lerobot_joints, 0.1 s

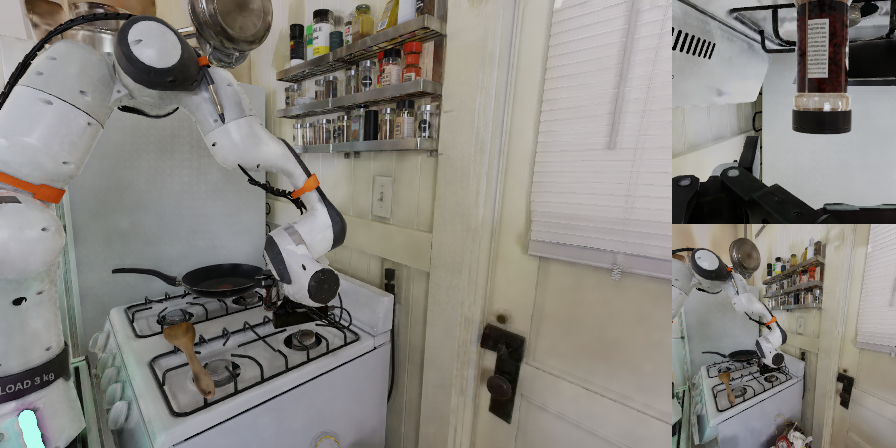R joints 16 28 -27 -132 94 96 -156, 525 140 145, 24 93 -27, -97 25 0, 87. Camera 76 -645 464, 63 75 -17, 77 -64 3
{"j1.pos": 16.0, "j2.pos": 28.0, "j3.pos": -27.3, "j4.pos": -131.8, "j5.pos": 93.9, "j6.pos": 95.6, "j7.pos": -156.4, "grip.pos": 100}

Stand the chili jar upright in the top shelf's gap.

{"j1.pos": 17.5, "j2.pos": 27.7, "j3.pos": -25.5, "j4.pos": -131.9, "j5.pos": 95.9, "j6.pos": 97.8, "j7.pos": -155.9, "grip.pos": 99}
